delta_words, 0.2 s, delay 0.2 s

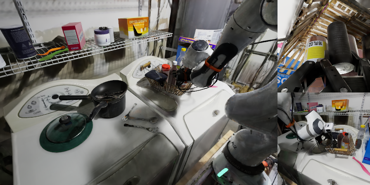R 292 452 805, 5 83 56, -100 1 7, 40. Camera 557, 1 58 81, 100 -3 0

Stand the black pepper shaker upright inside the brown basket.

R left 5 down 11 away 8 ccw 1 tipleft 1 close 40
